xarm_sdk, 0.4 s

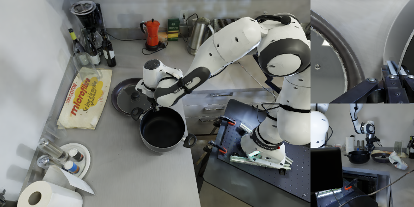R 571 87 107, -3 0 -100, -75 66 2, 4. Camera 319 554 921, 27 -51 -82, -89 -47 0
arm.set_servo_cartesian([570.7, 87.2, 106.6, 178.8, -1.3, -131.3])
arm.set_gripper_position(39)

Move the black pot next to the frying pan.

arm.set_servo_cartesian([582.2, 90.5, 95.3, 179.9, -0.1, -130.4])
arm.set_gripper_position(0)
